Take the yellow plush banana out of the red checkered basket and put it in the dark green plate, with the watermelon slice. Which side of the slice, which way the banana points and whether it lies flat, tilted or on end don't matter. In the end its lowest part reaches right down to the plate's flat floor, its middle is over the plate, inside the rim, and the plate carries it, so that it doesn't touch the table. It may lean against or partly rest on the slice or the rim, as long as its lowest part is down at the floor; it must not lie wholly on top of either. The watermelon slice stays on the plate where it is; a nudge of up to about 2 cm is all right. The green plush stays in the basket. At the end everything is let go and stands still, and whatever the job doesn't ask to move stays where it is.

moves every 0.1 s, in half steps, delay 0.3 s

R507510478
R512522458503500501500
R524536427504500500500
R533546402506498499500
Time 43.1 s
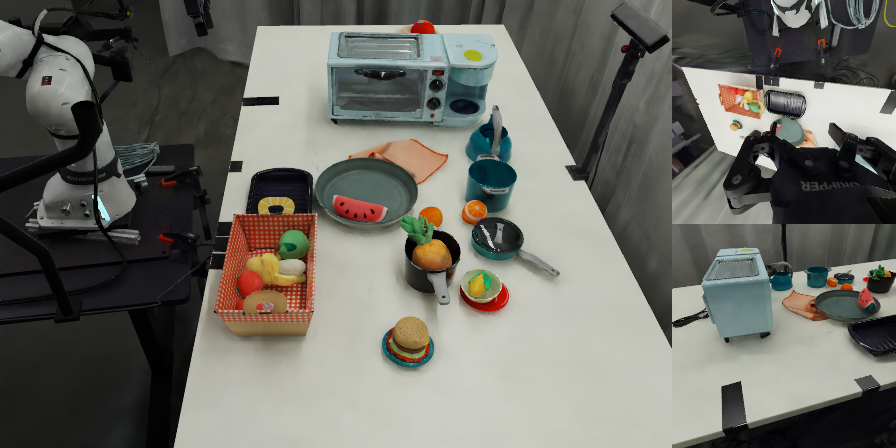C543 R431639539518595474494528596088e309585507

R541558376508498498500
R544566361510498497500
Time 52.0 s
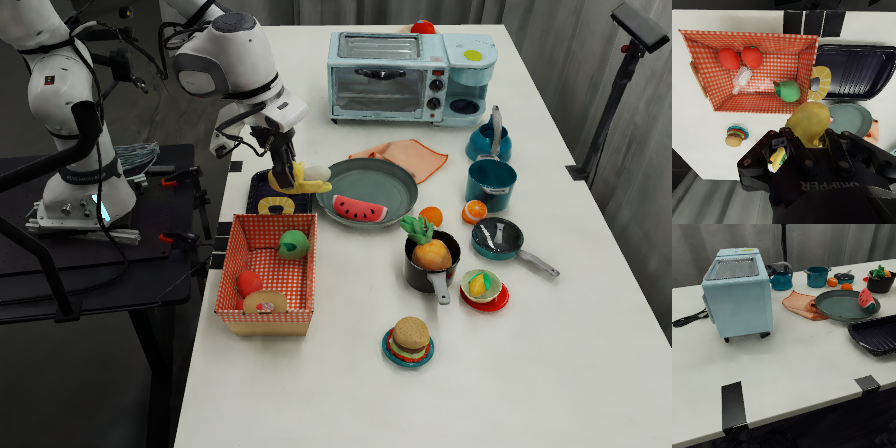C543 R481685471522597500497501600043e366568500

R615530630499502512490
R612548627499504512490
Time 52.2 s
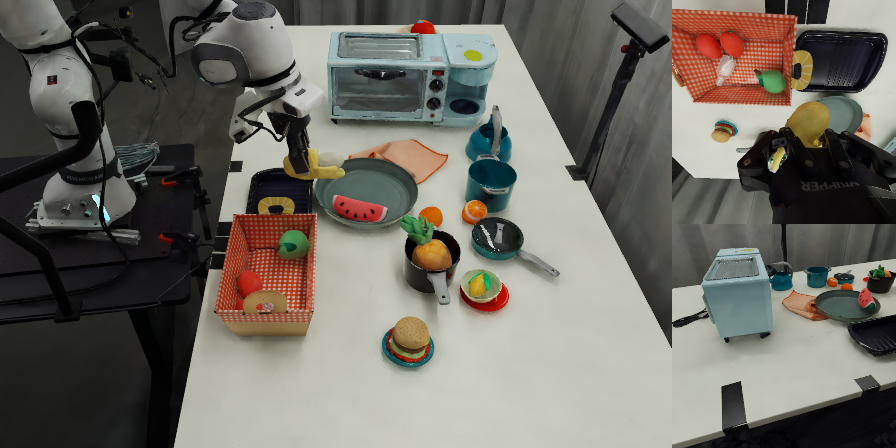C543 R490685485522598500497500600043e372568503

R611566626499504512490
R598592610499502512490
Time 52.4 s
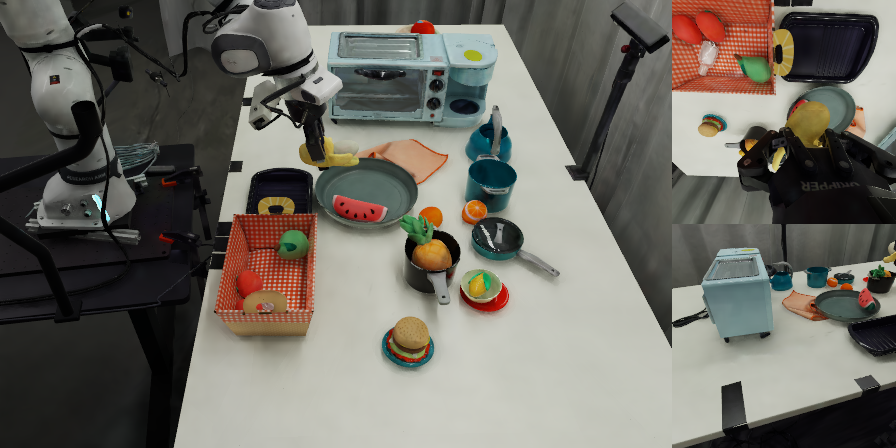C543 R497685495522597500497501600043e378569507

R591610595499502512490
R575618569500502509490
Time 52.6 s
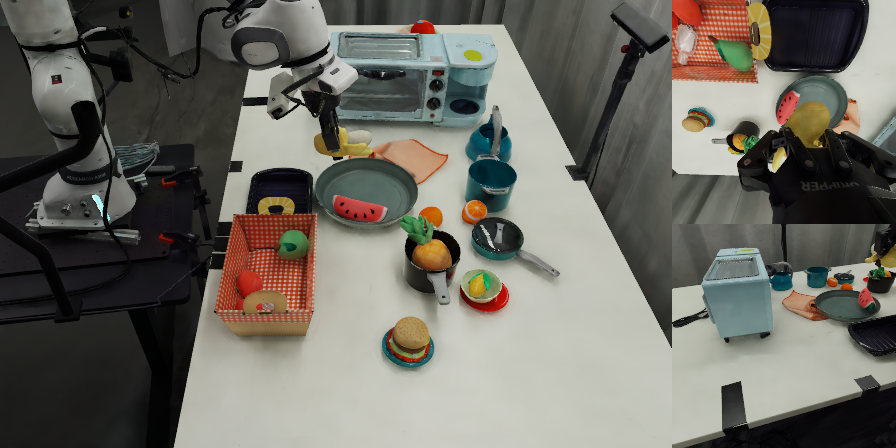C543 R504688505522598500497500600043e385571511

R566618552498502505490
R553606534
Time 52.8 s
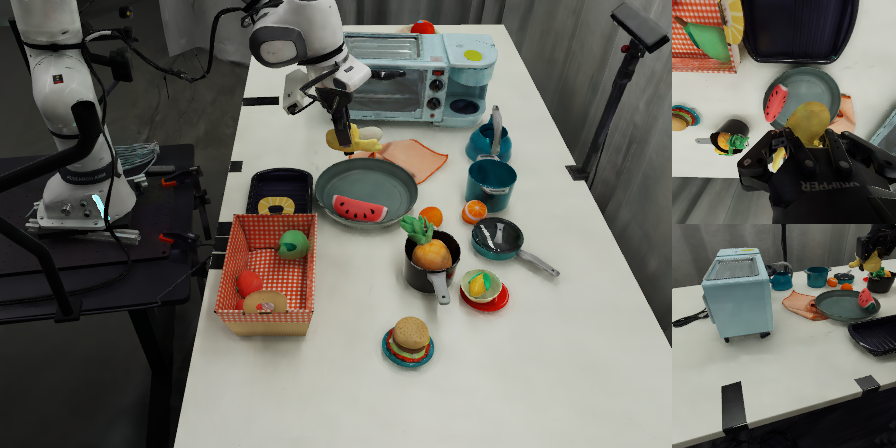C543 R509693513520598501497500600043e393574516

R541590524
R531562513
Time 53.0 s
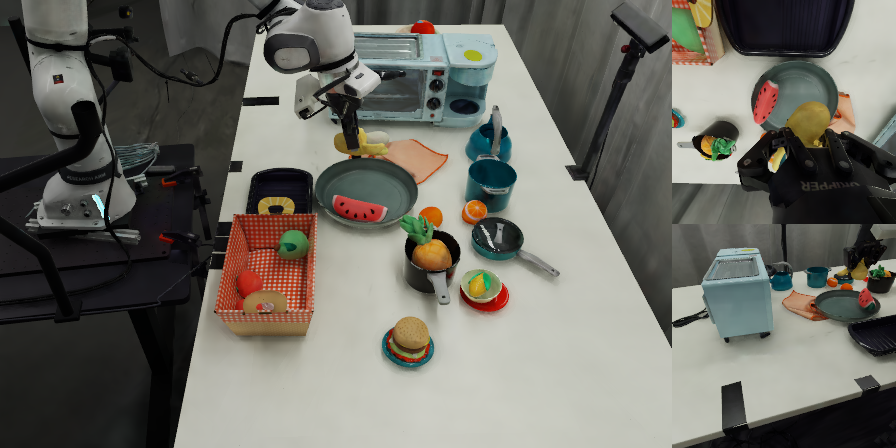C543 R513701518519598500497500600043e399578519

R526538507
R521522503
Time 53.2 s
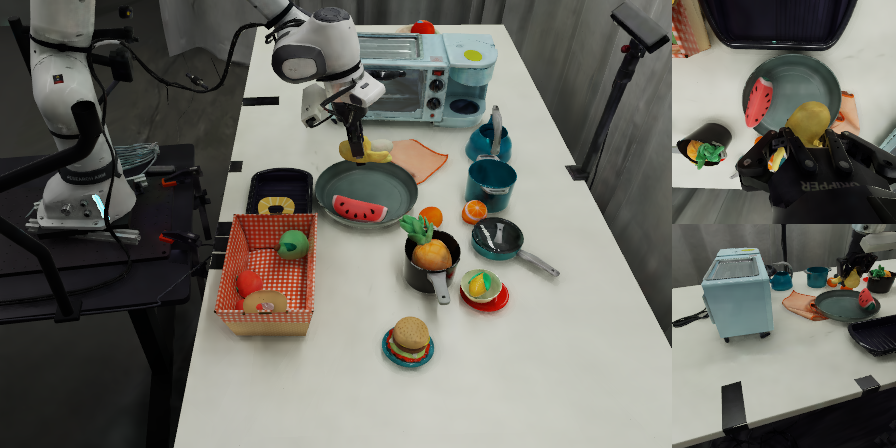C543 R515708520519598499497501600043e404581522

R517516503
R515516504
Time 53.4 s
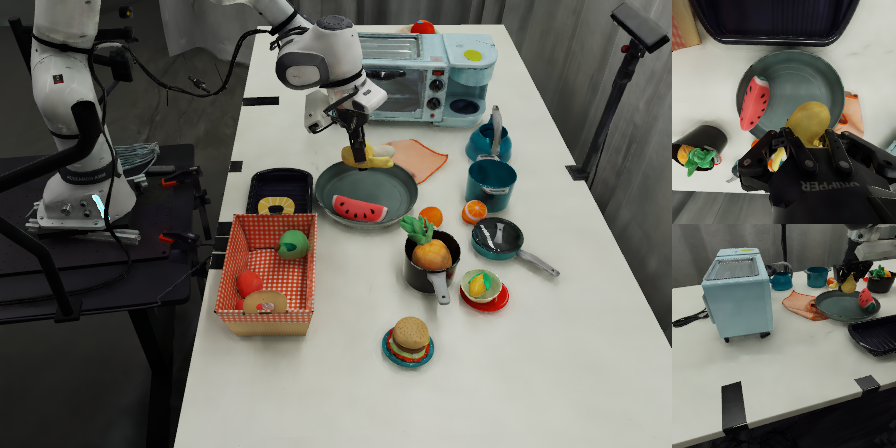C543 R516710521519598499497501600043e406582523

R513518503
R511518504
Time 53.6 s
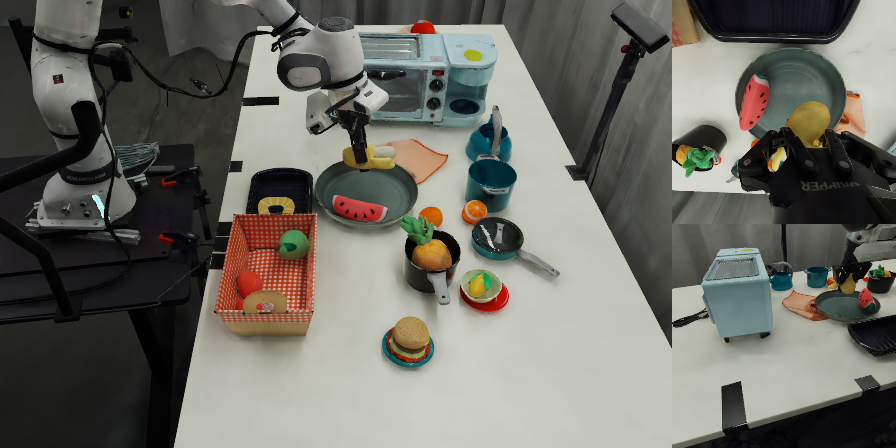C543 R517710520519598499498502600043e407583523

R507516501
R503510501
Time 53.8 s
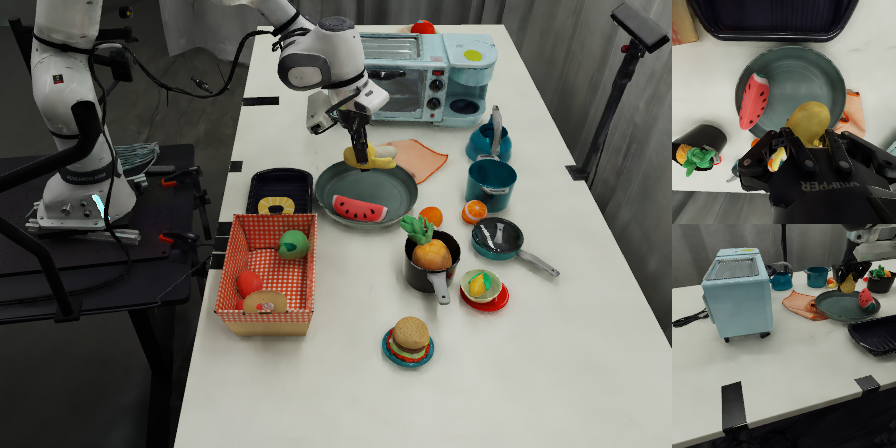C543 R517710521519598499499501600043e407583523

hold
R496498500
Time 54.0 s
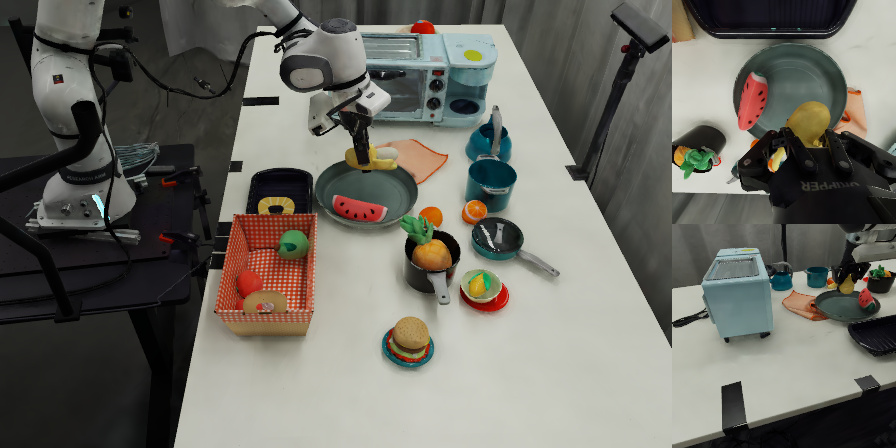C543 R518712521519598499499501600043e409584524

R496494500
R495494498
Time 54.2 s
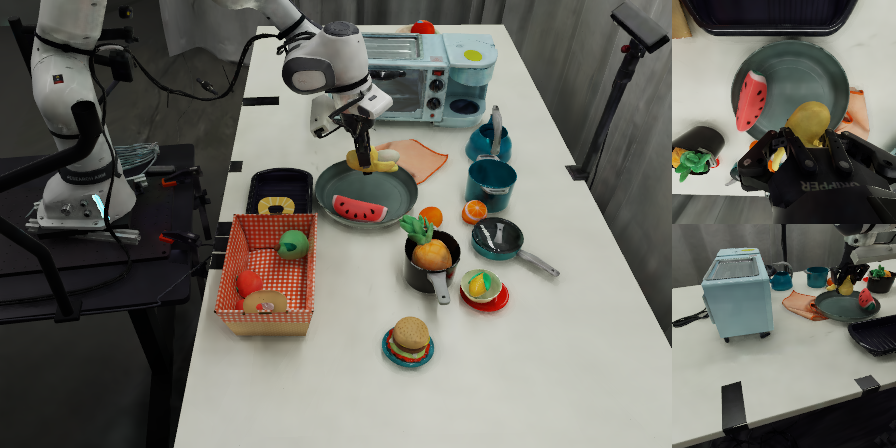C543 R519713521518598499499501600043e409585524

R495494498
R496496500
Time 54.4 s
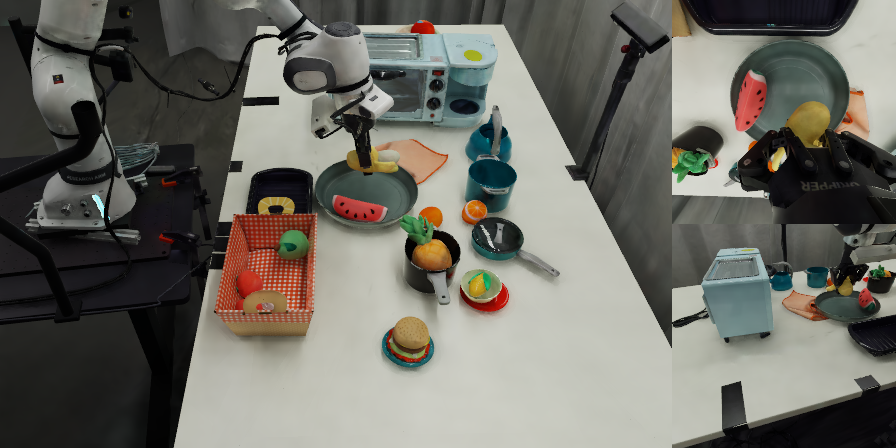C543 R519713521518598499498501600043e410585524

R496496500
R496496500
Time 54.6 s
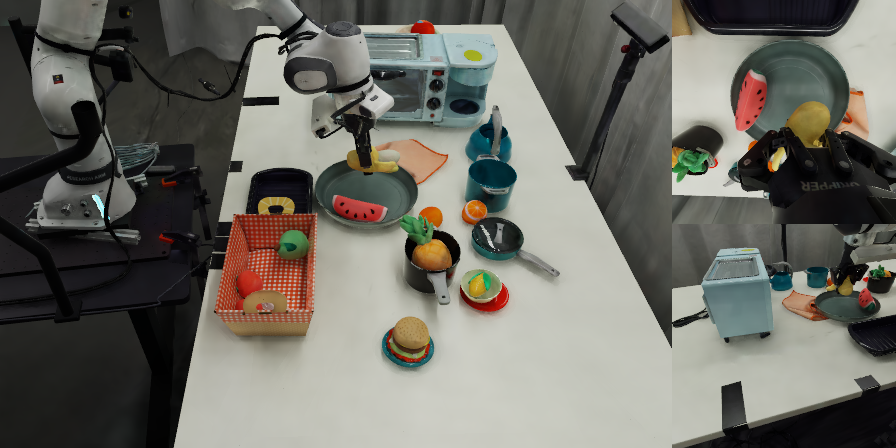C543 R519713521517598499498501600043e410585524

R496496500
R496496500
R496496500
R496498500
R496500500
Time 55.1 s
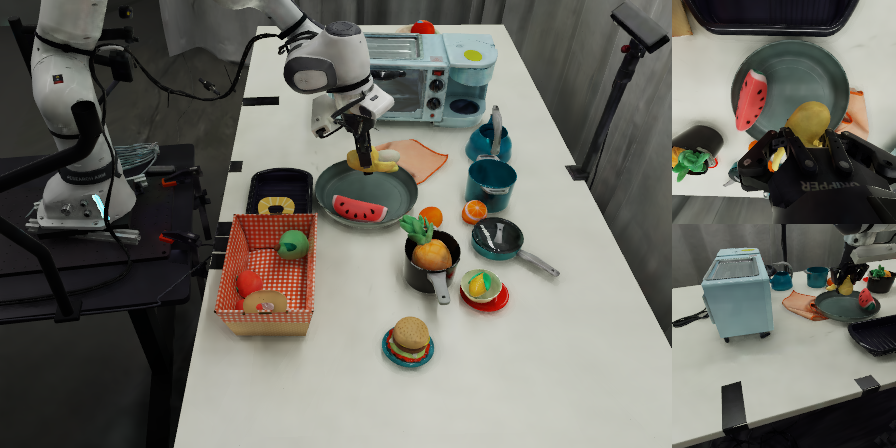C543 R519713521517598500498501600043e409585524

R495502498
R495502498
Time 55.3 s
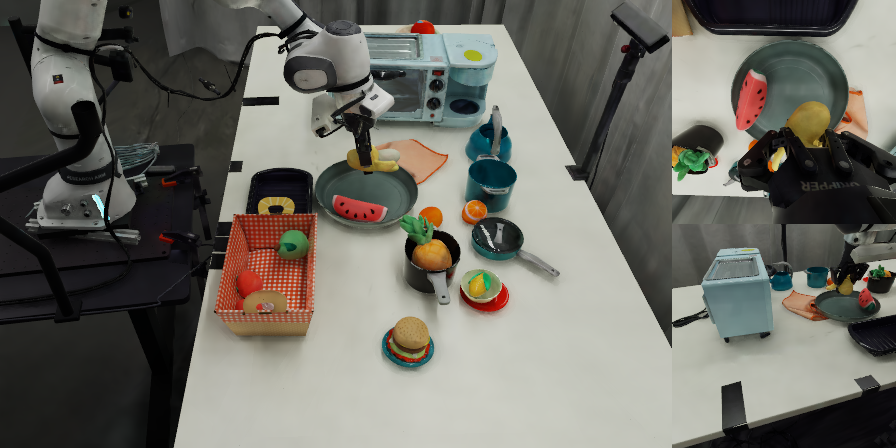C543 R519712521517598500498501600043e409585524

R495502498
hold
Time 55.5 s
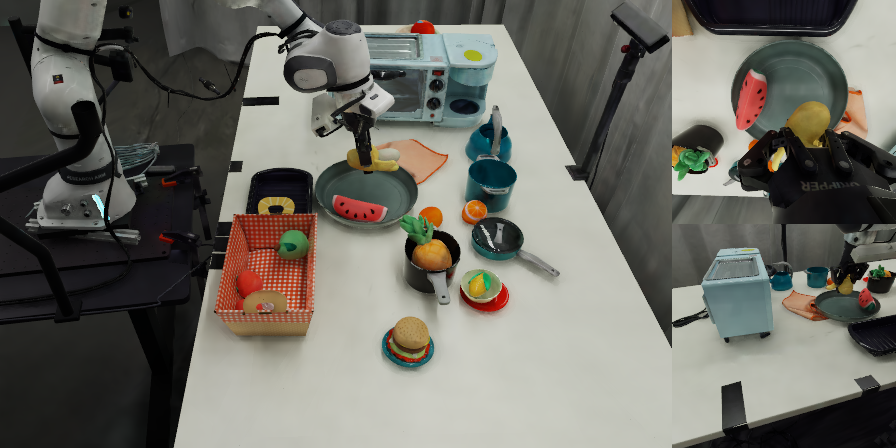C543 R519712521517598500498501600043e409585524

hold
hold
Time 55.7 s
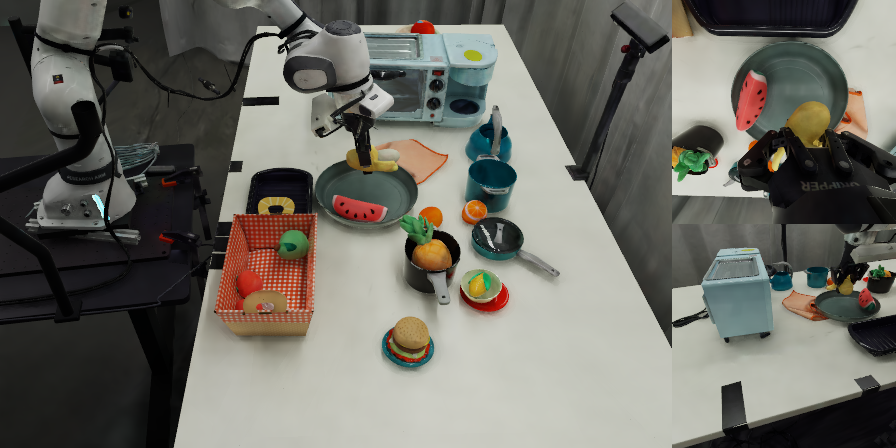C543 R518713521517599500498501600043e409585524

hold
hold
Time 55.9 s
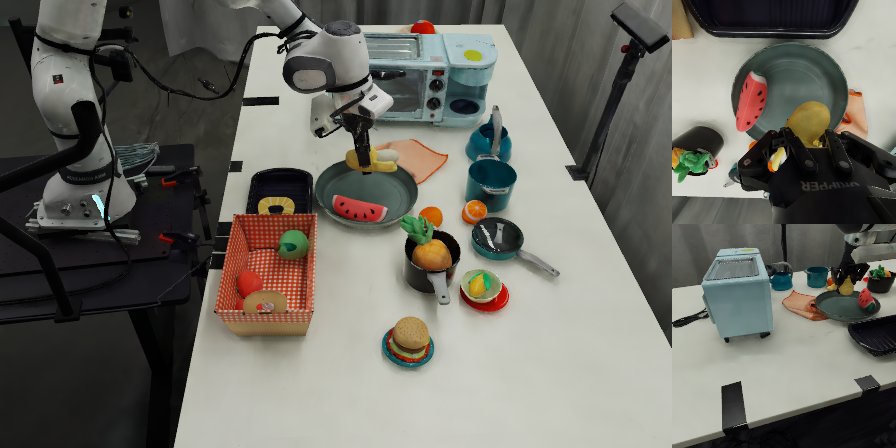C543 R518713521517599500498501600043e409584524

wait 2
R503524501
R503548501
R504566500
R509580500
R512578501
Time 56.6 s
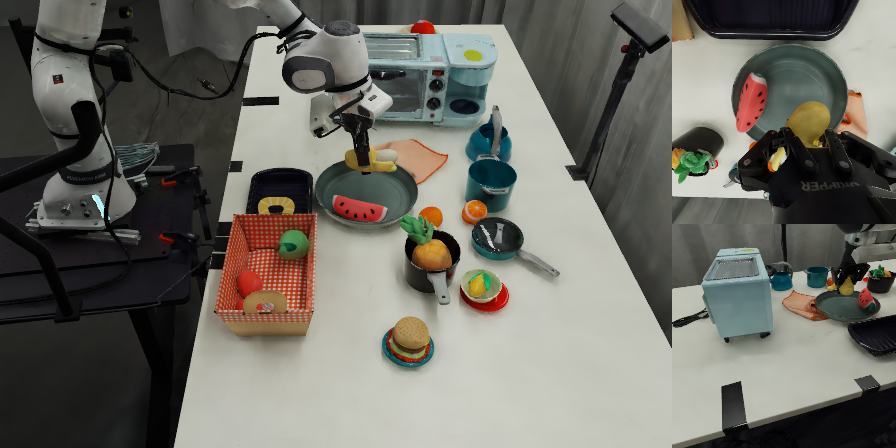C543 R517713521517599500498500600043e409584524

R514572502
R517558503
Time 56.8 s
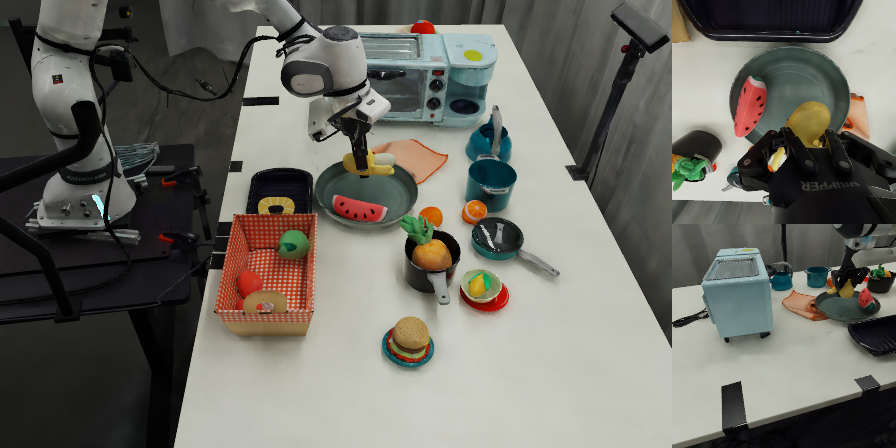C543 R516718521516599500498500600043e411586524

R519546502
R521530503
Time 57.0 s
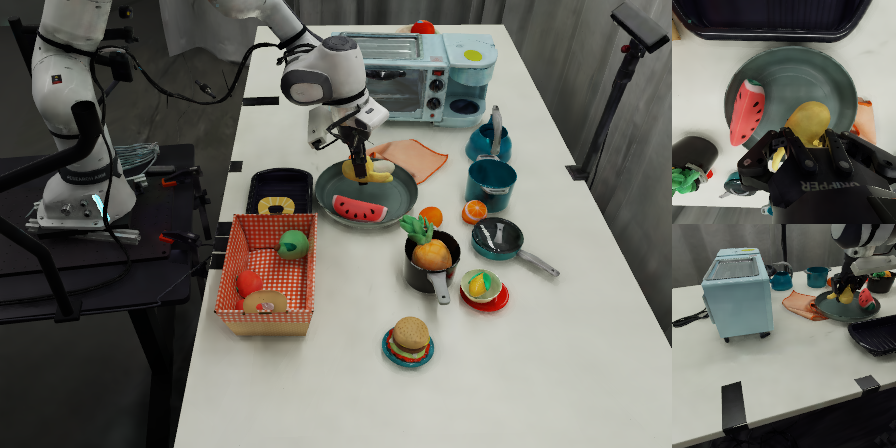C543 R516722521516599500498501600043e413588525

R521520503
R521512503
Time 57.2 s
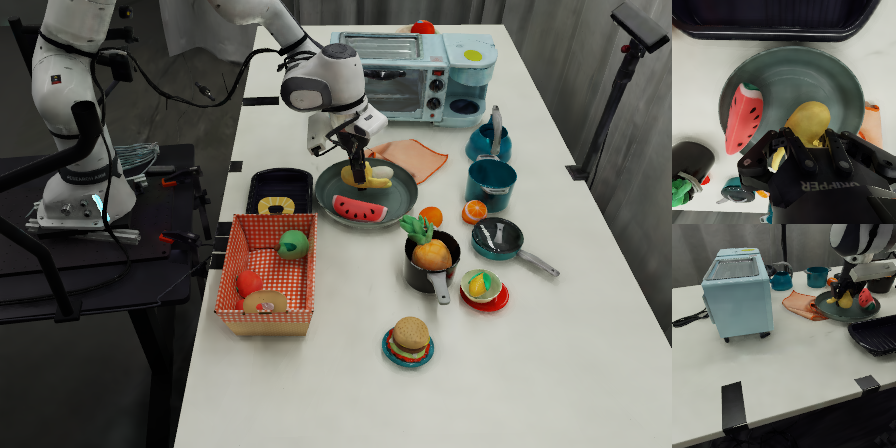C543 R516726521516599499498501600043e415589525

R522510504
R522510504
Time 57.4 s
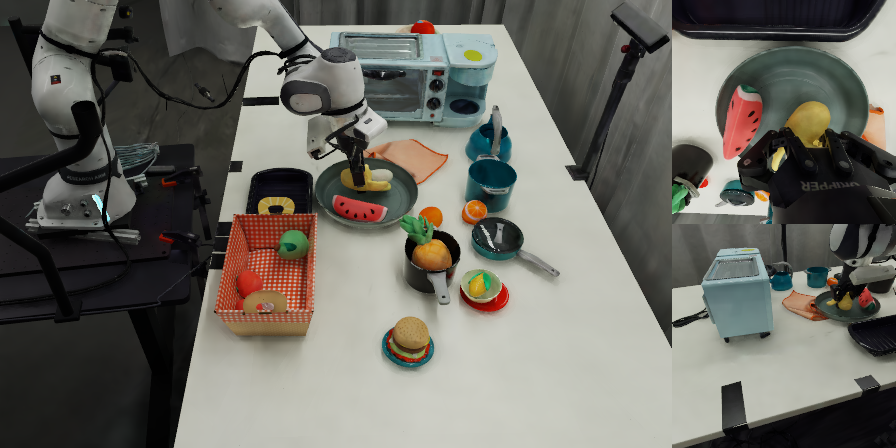C543 R515727521516599499498501600043e415590525

R522512504
R520512503
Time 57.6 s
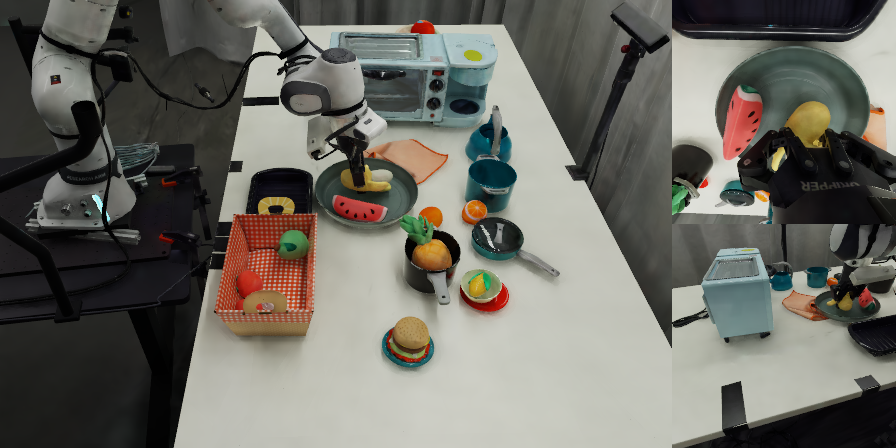C543 R515727520516599499498501600043e415590525

R516512501
R509508500
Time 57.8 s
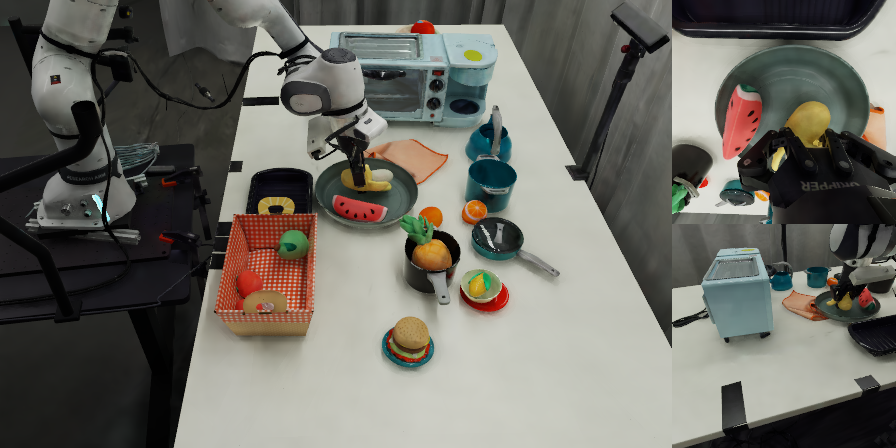C543 R516727521517599500498501600043e416590525

R504504500
hold
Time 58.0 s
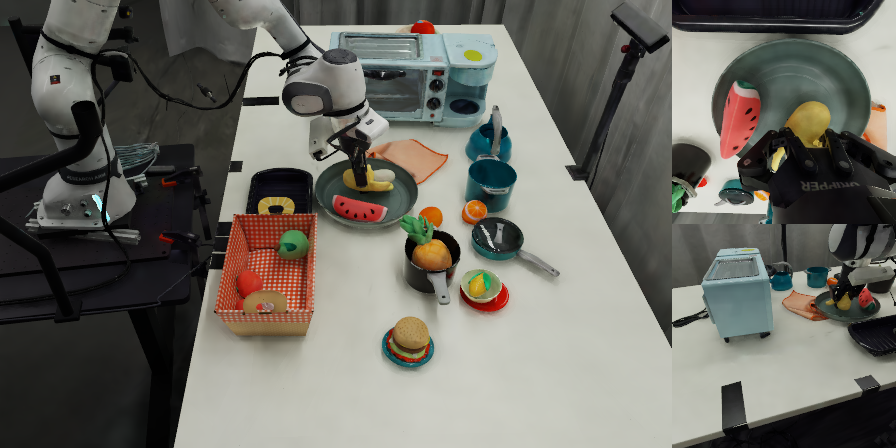C543 R517728521517599500498501600043e416591525

hold
R498496501
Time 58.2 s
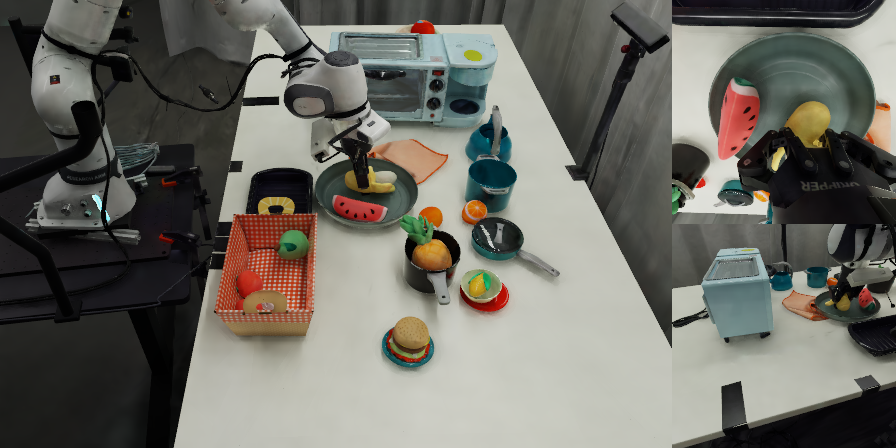C543 R518729521517598500498501600043e417592526

R497496499
R497496499
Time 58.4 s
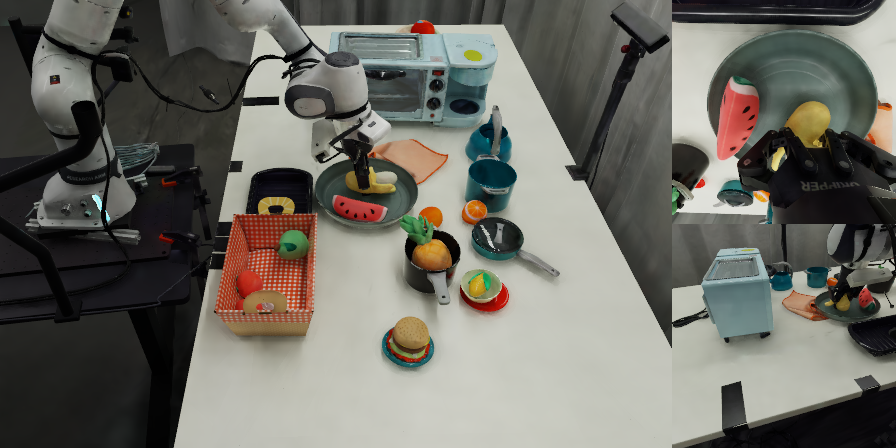C543 R519729521517598500498501600043e418592526

R496496500
R496496500
R496496500
R496496500
R496496500501500502533
R496496500501500502533
R496496500501500502533
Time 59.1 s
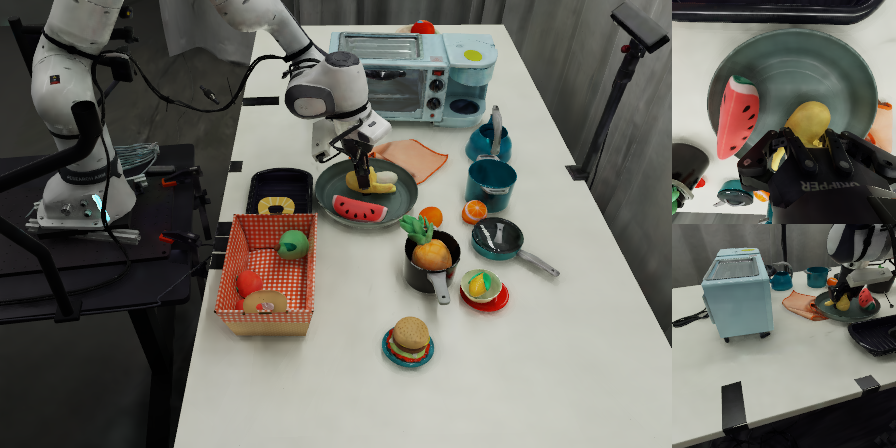C543 R519729521518598500498501600043e418592526

R496496500501500502525
R492482502501500502516
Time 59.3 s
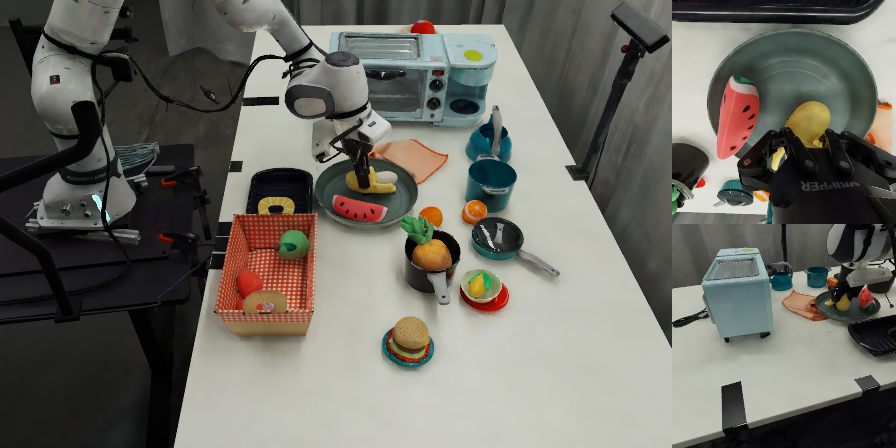C543 R519729521518598500498501600050e418592526

R489468501501500502506
R480438501
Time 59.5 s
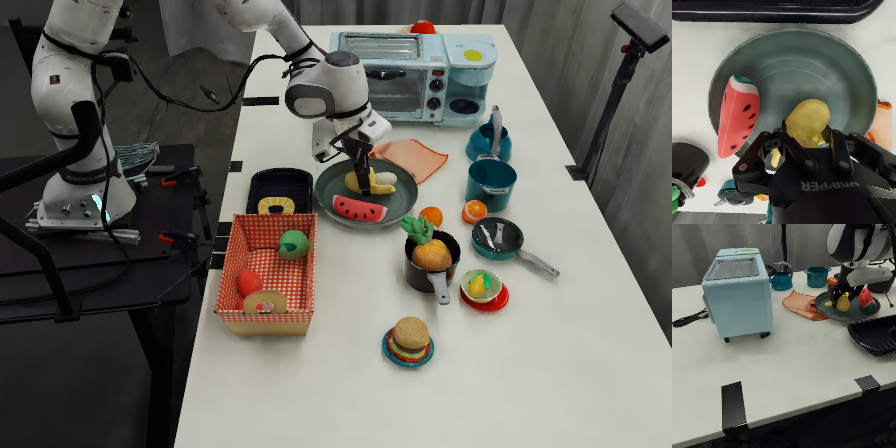C543 R519729521518598500498501600064e417592526

R473416500
R464388496
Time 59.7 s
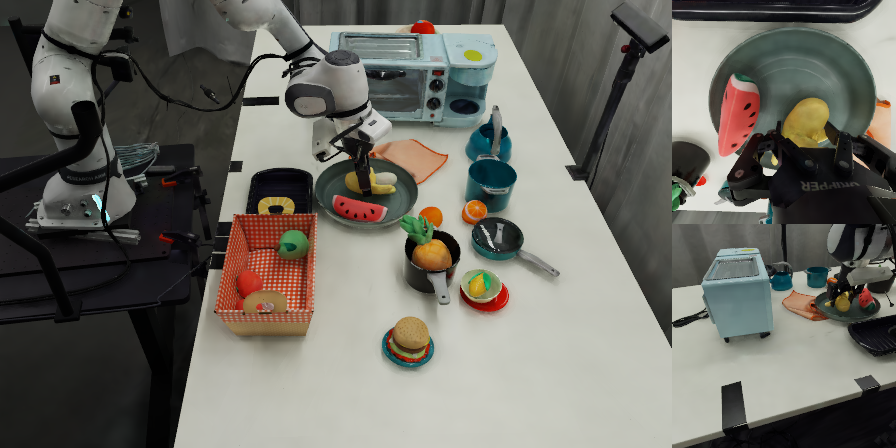C543 R519727521518598500498500600075e417591525

R457370495
R455374496497504504500
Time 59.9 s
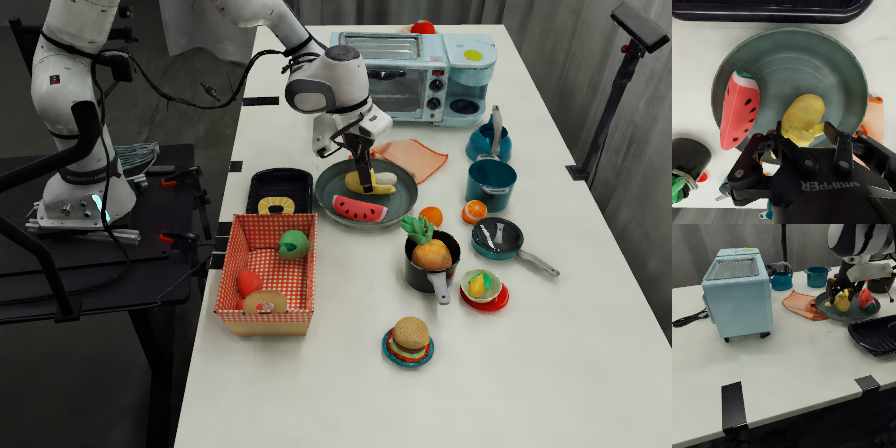C543 R520722522519598501498499600075e414589524

R453386497497504504500
R461430498496506504500
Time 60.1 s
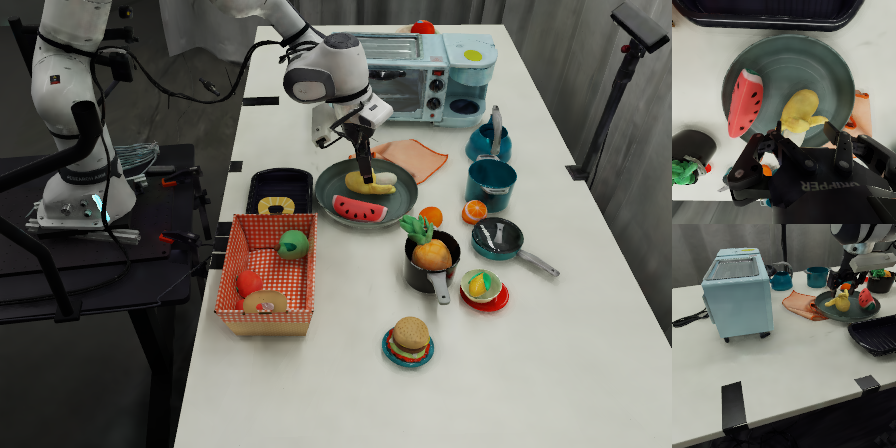C543 R519713521519598502496499600075e409585523

R467468497496506504500
R476498497496506504500
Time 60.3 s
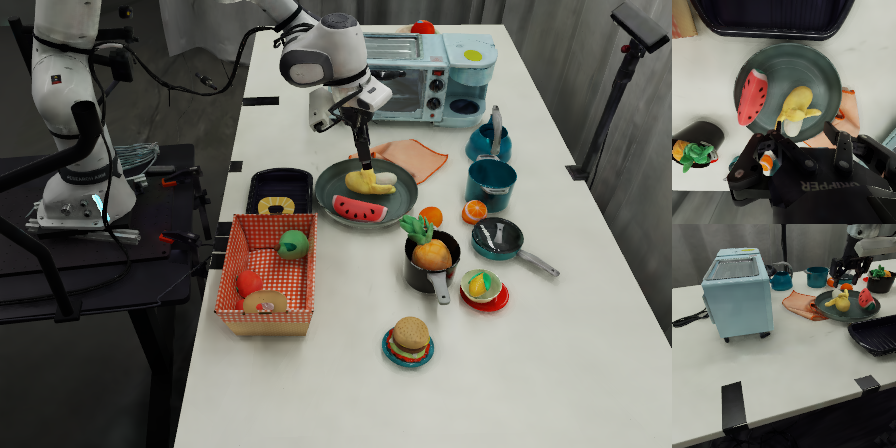C543 R517703521519598502496499600075e404580521

R482512496496506504500
R486514494493506504500
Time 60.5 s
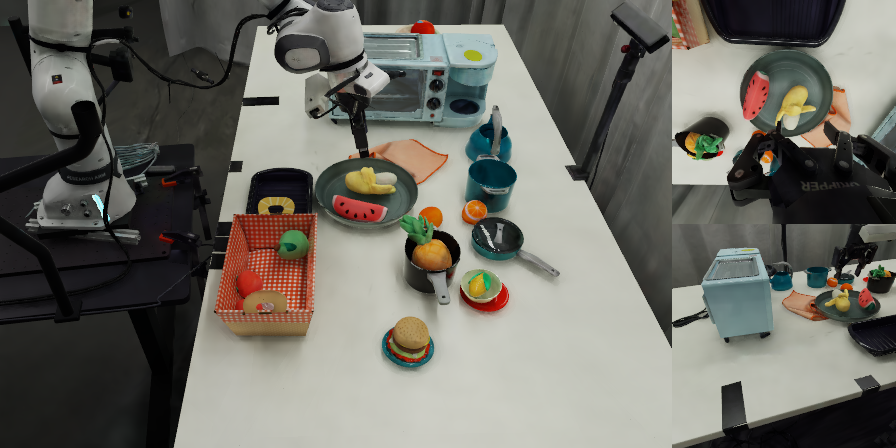C543 R515697522519598503496498600075e400578520

R490510494495506503500
R494508496495504503500
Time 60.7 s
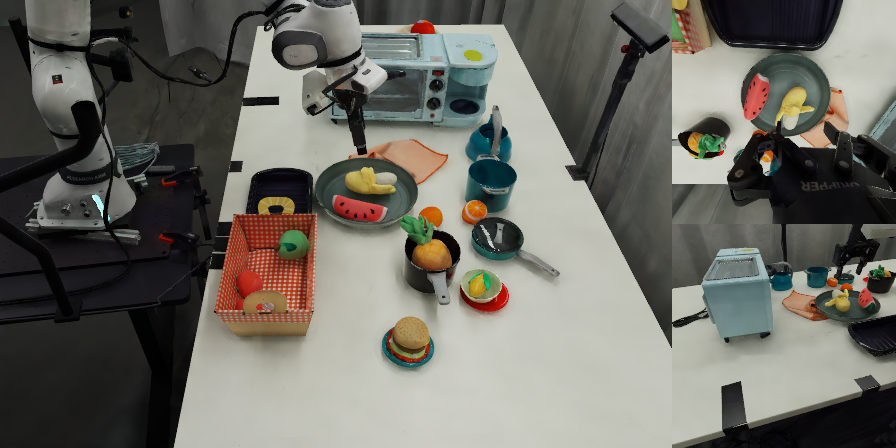C543 R515697522519598503496498600075e399577519

R497504499
hold
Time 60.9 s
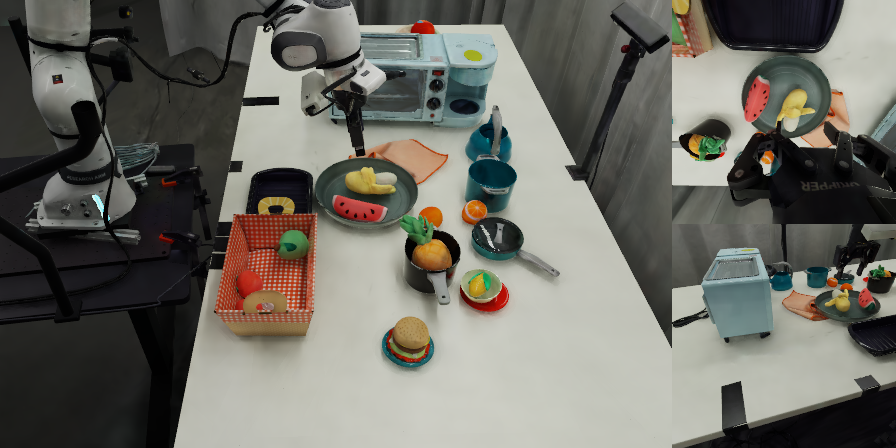C543 R514698521518598502496499600075e399577519

hold
R503502496
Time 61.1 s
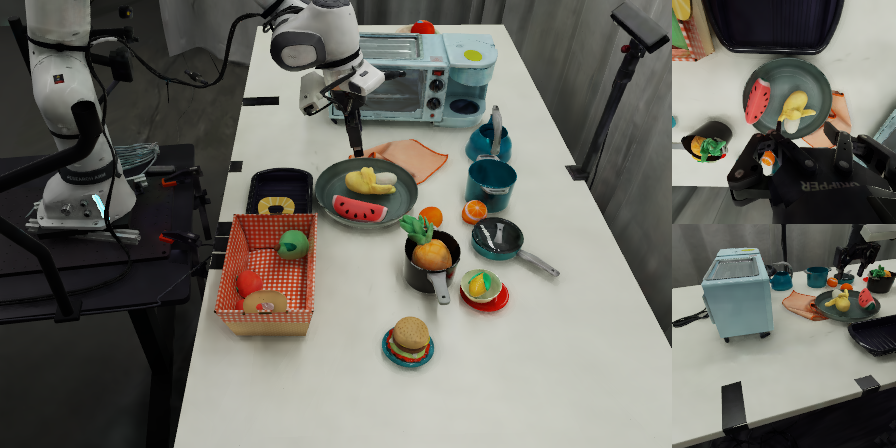C543 R513699521517598500498500600075e399577520

R504502498
hold
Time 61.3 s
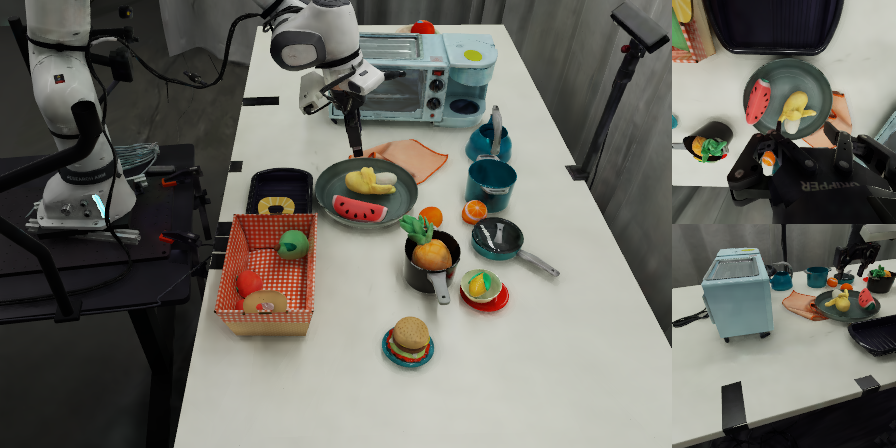C543 R513699521517599500498501600075e399577520

hold
hold
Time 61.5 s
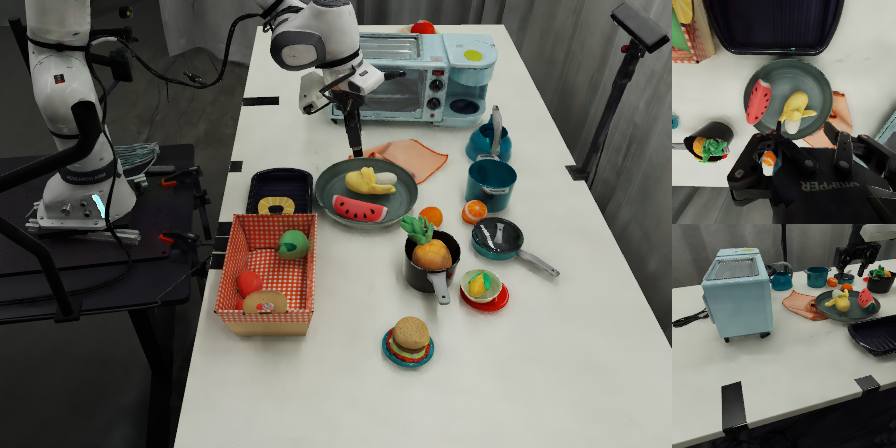C543 R513699521517599500498501600075e399577520

R504500500
R504498500
R504498500
R504498500
R504498500
hold
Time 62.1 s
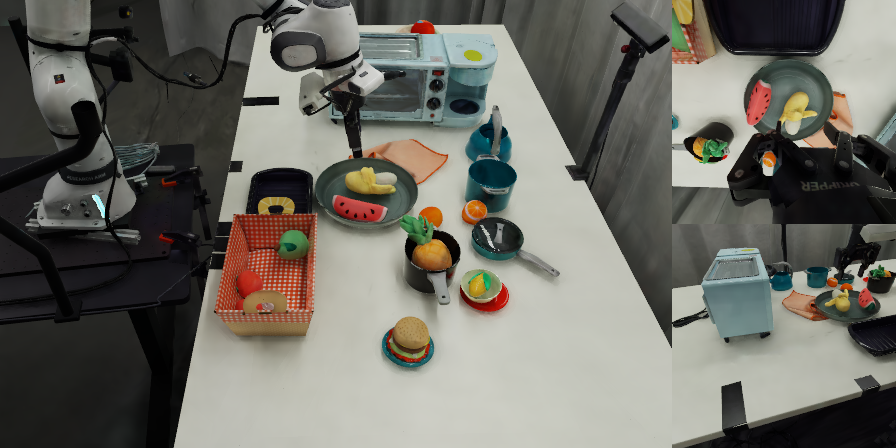C543 R513699521517599500498501600075e399577520

hold
hold
hold
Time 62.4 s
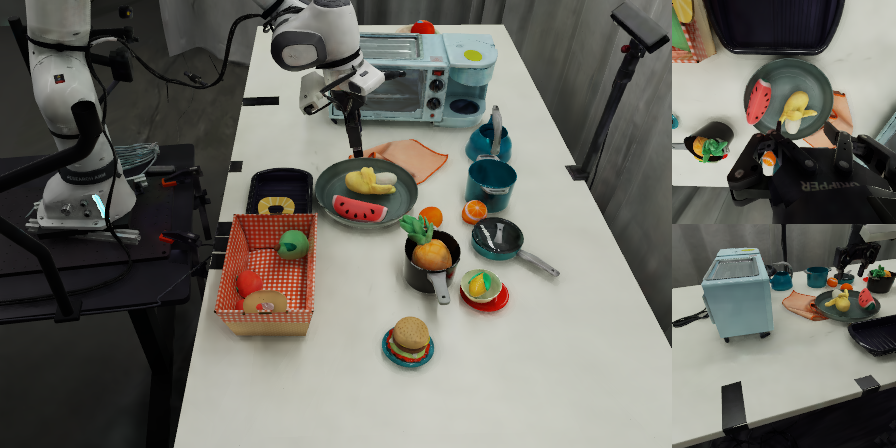C543 R513699521517599500498501600075e399577520

hold
hold
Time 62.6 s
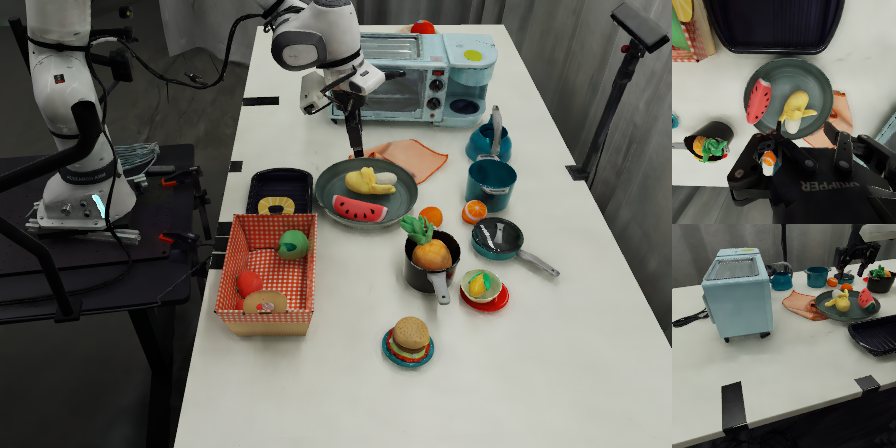C543 R513699521517599499498501600075e399577520

hold
hold
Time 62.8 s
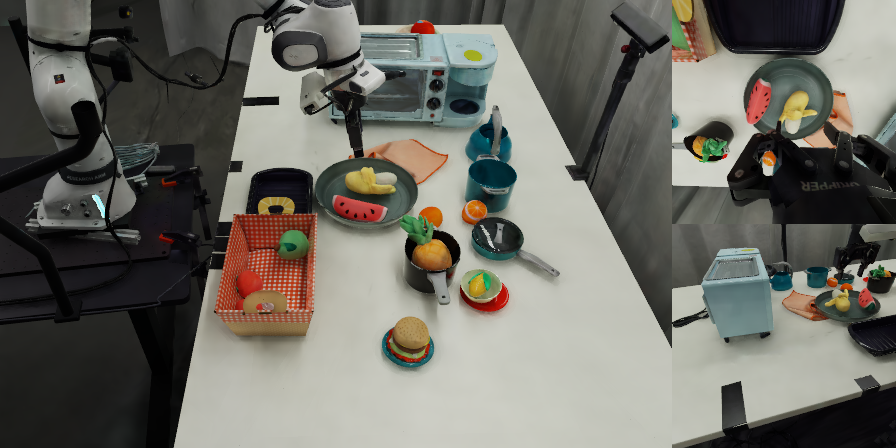C543 R513699521517599499498501600075e399577520

done
